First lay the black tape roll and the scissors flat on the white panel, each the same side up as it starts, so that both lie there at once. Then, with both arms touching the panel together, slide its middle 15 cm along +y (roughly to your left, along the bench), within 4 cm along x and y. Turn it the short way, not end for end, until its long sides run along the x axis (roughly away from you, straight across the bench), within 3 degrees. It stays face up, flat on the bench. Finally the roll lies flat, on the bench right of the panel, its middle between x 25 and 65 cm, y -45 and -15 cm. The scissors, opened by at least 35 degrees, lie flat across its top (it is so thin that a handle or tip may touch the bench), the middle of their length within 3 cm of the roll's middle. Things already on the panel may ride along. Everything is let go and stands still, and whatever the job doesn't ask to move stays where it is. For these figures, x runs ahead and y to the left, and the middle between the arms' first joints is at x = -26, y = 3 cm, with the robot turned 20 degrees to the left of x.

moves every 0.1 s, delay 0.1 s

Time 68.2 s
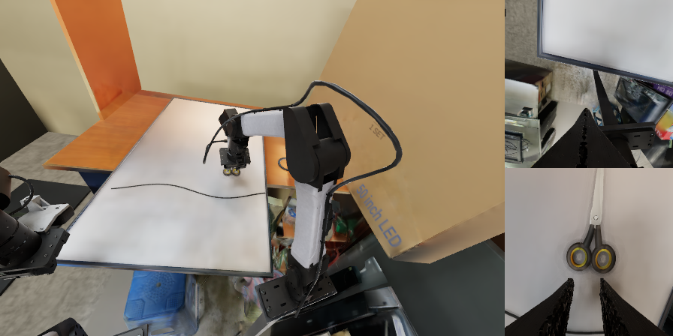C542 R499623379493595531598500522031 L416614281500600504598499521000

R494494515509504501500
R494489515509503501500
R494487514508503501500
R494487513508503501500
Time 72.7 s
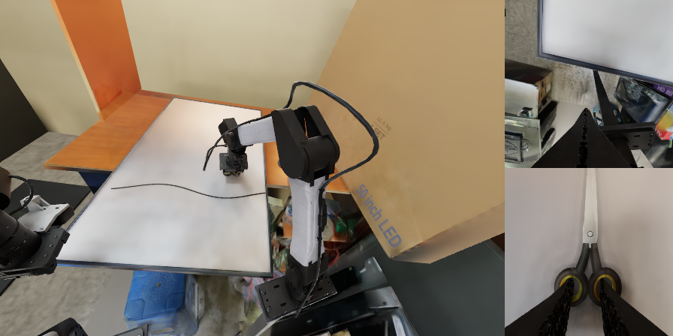C542 R499632385494592538599500517031 L416614281500600504598499521000

hold
R500499500500500500493
R500499500500500500493
R500499500500500500480
R500499500500500500483
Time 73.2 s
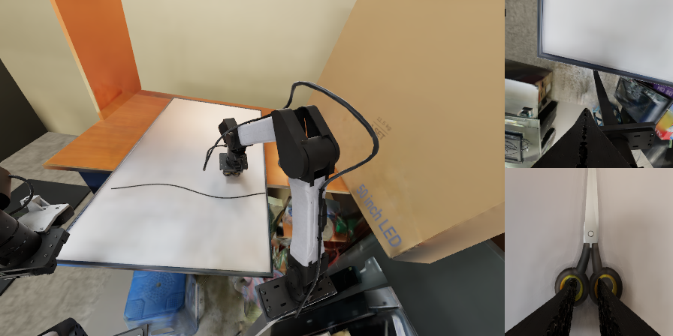C542 R499632385493592538599500517022 L416614281500600504598499521000

R500499500500500500490
R501499500500500500491
R500499500500500500491
R500494501501500500490
R500489502503500501490
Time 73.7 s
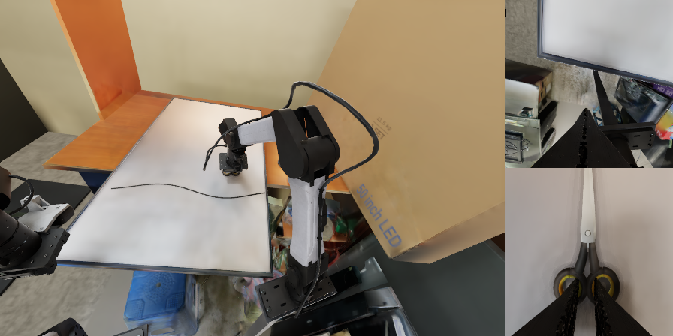C542 R499632385493592538599500517018 L416614281500600504598499521000

R501477503505500502490
R502465505508500504490
R514456510509502505490
R526449514510503505490
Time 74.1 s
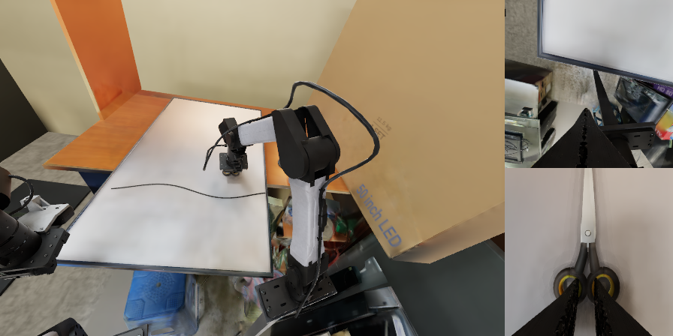C542 R499631385493592539599501517018 L416614281500600504598499521000

R548456519507504503490
R563468519503505501490
R576481518499505498490
R581486517497505497490
